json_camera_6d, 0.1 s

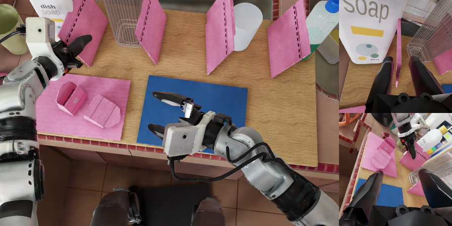R -27 -3 589, -84 -35 40, 20 -90 -38, 54. L -199 -155 699, 35 -61 71, 92 10 -37, 26. Camera 698, 0 -32 -95
{"right": {"position": [-0.027, -0.003, 0.589], "rotation": [-0.496, 0.240, -0.834, 0.200, -0.904, -0.379], "gripper": 0.054}, "left": {"position": [-0.199, -0.155, 0.699], "rotation": [-0.154, -0.788, -0.596, 0.924, 0.099, -0.369], "gripper": 0.026}}

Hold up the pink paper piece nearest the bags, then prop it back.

{"right": {"position": [-0.027, -0.004, 0.589], "rotation": [-0.496, 0.240, -0.834, 0.200, -0.904, -0.379], "gripper": 0.053}, "left": {"position": [-0.199, -0.154, 0.705], "rotation": [-0.152, -0.793, -0.590, 0.924, 0.097, -0.369], "gripper": 0.000}}
